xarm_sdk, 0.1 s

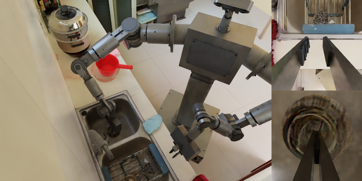R 491 -444 -189, 17 4 -98, -42 -90 -11, 0. L 552 28 101, 34 -25 -91, -57 -82 1, 24. Base. Camera 993 29 1228, -52 -29 -80, -48 88 0
right.set_servo_cartesian([491.1, -444.3, -188.7, -173.5, -7.6, -25.9])
right.set_gripper_position(0)
left.set_servo_cartesian([552.3, 27.5, 100.5, 179.7, -25.0, -34.9])
left.set_gripper_position(212)
base.move(0.0, 0.0, 0.0)

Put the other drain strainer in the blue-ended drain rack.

right.set_servo_cartesian([491.9, -444.2, -192.2, -173.5, -7.6, -25.9])
left.set_servo_cartesian([552.3, 27.5, 100.6, 179.7, -25.0, -34.9])
